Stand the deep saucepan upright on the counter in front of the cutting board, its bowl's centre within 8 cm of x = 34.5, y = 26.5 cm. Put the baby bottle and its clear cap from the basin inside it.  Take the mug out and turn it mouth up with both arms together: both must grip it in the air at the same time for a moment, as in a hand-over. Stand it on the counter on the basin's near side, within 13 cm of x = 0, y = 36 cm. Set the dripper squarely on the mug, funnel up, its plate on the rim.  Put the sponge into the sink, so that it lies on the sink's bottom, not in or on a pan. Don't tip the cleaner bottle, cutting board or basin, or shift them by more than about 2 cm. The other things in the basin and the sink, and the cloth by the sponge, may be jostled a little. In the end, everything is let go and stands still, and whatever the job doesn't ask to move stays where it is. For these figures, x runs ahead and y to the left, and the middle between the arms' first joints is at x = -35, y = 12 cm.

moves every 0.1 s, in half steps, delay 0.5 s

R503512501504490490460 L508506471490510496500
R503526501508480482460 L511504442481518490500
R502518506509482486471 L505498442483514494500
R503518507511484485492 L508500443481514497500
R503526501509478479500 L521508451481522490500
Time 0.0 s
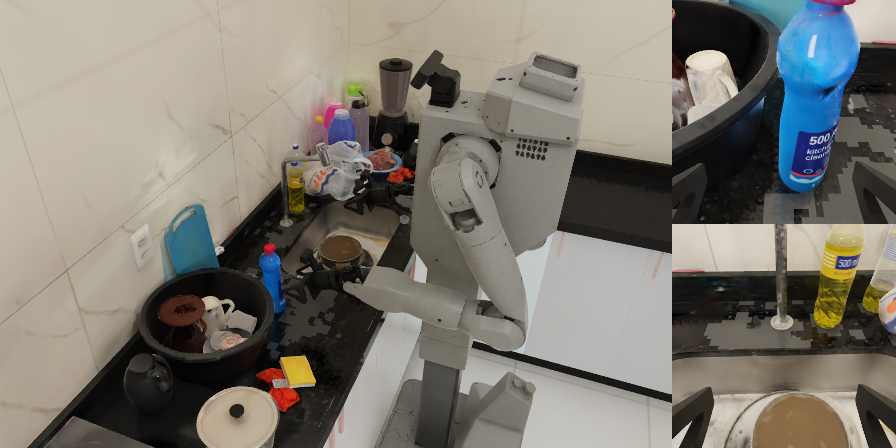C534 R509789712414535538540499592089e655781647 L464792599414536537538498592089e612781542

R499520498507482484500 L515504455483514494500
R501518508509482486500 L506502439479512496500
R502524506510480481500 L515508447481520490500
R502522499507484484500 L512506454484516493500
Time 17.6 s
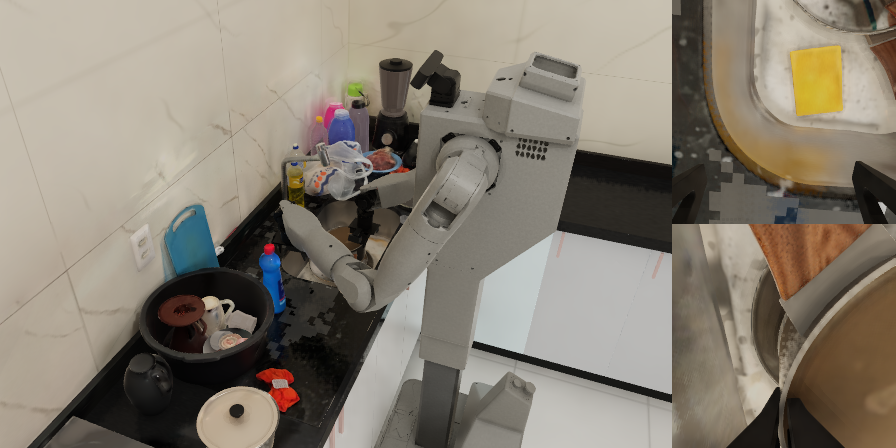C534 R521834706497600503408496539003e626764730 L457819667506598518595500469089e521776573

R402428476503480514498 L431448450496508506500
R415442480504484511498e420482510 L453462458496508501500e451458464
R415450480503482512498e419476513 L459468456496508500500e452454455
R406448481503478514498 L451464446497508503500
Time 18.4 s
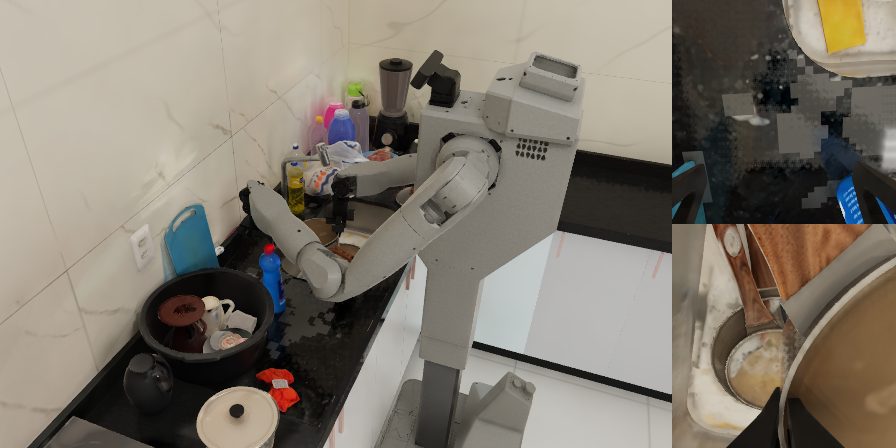C534 R499813686497600499400497503003e598763730 L436797654507599512589499454089e498760563

R401460477503478512498 L453476430498504505500
R392454478501480514498 L463484433497504503500
R396458472499482513498 L472492436498506501500e479460442
R430466481498490512498e445472496 L484496461e477458453
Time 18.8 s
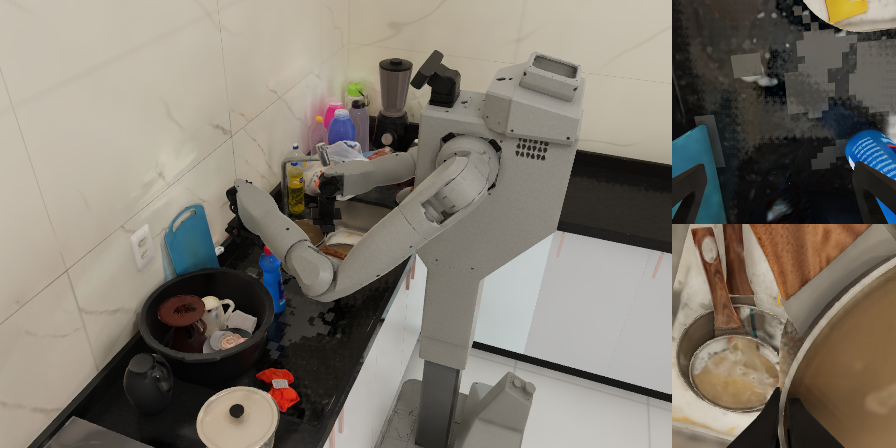C534 R486810680495600498401495487003e585761728 L428792644507599511587499450089e492754555

R432470480497488510498e444466499 L472488446497502503500
R418466483500480511498 L463482435498502505500
R406464492503482512498 L472490436499504503500
R401464479499484513498 L475498432498506501500e492464447
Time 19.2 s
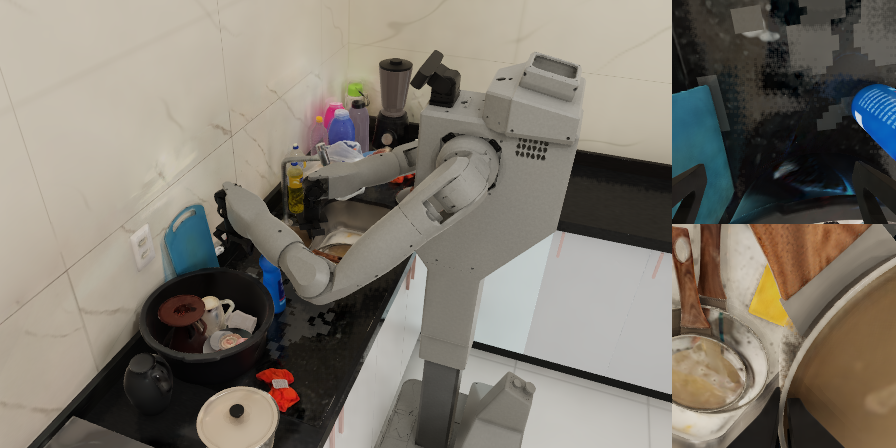C534 R472808674495600498405494469003e572758725 L421789631506599509585500448089e489748546

R406468464497482510498 L476500428498506501500e490458444
R408472468497486510498e431466467 L470492426494504502500
R414480478497488510498e440466472 L462488427497504503500
R419480491498490512498 L465494434499506503500
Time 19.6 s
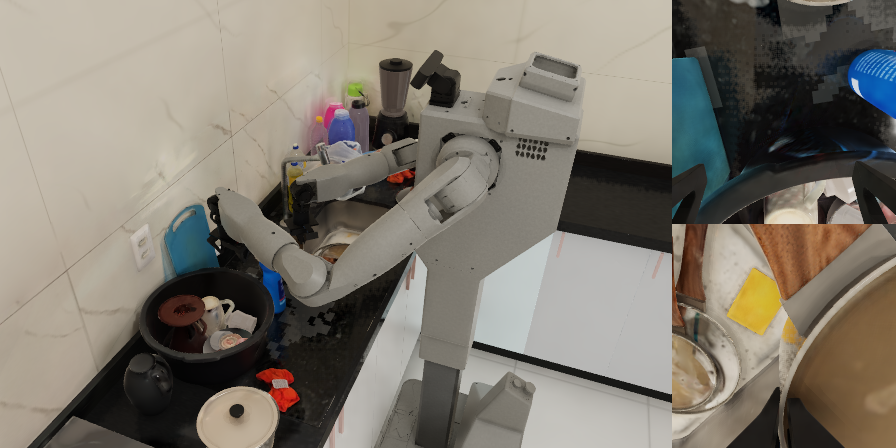C534 R463810669495600498410495457003e561755721 L416788620505600507584500446089e487742537

R424482498498494512498 L473500442498506501500e496470467
R447480497499496509498 L483502464e492470475
R464480497499500509498 L479496468
R471480498497502510498 L472492472
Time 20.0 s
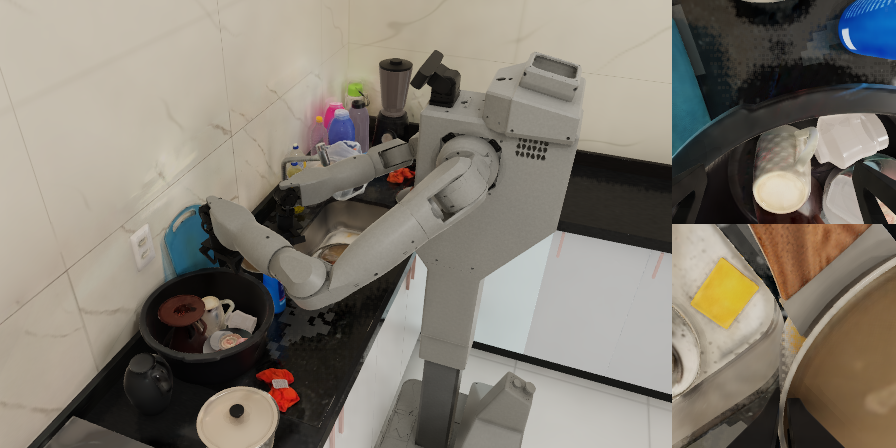C534 R452811662497600495417495445003e551752714 L411787607504600505581499442089e486737529

R471482503497502510498 L477498475501502502500
R472482505497502510498 L484502481
R475482503499502507498 L487502484e493478492
R477482503499502507498 L488500485500502500500e490474491
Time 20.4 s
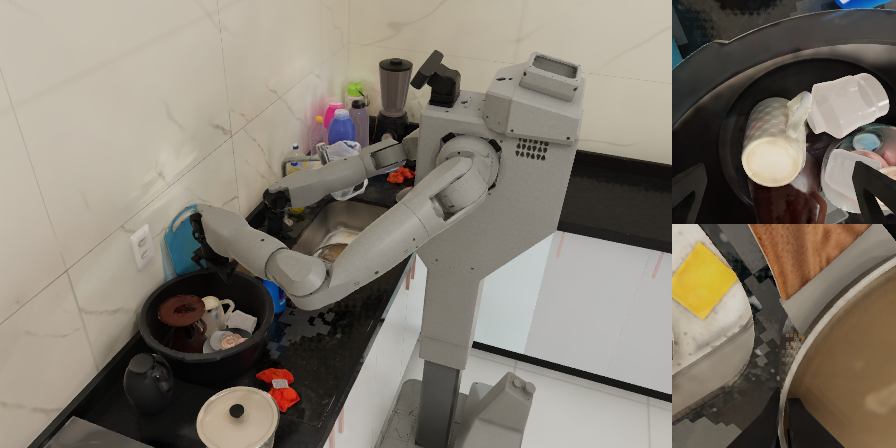C534 R446813661496600496419494442003e545750711 L408789598505600504580499440089e485733524

R478484504499502507498 L483492483
R478484504499502507498 L481490486
R479486506499504507498e494488507 L486496486
R480486504500504506498e494488507 L492500490
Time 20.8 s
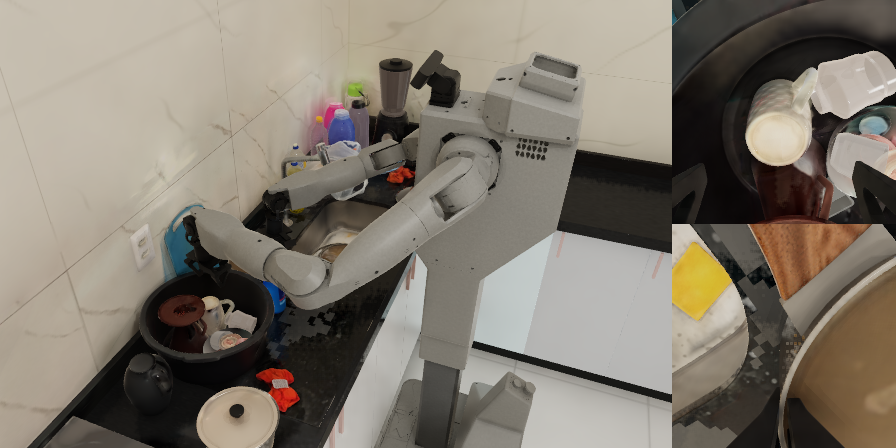C534 R445814661495600495419493442003e545750710 L405790595505600505579499439089e485732523

R480480508500502506498 L493500494
R479480513500502506498 L497500497e496488495
R478480511500504506498 Le496488495
R480480510500504506498 L495494498
